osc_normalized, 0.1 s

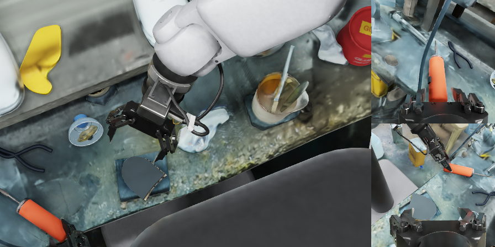R 265 45 159, -26 48 -84, 70 69 17, 87. L 184 257 29, 75 25 -61, 55 -76 36, 52. Camera 118 -4 1024, 18 -7 -98, -36 -93 0

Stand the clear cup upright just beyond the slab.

[0.000, 0.000, 0.000, 0.000, 0.000, 0.000, -0.99, -0.008, -0.008, 0.077, 0.000, 0.000, 0.000, -0.28]
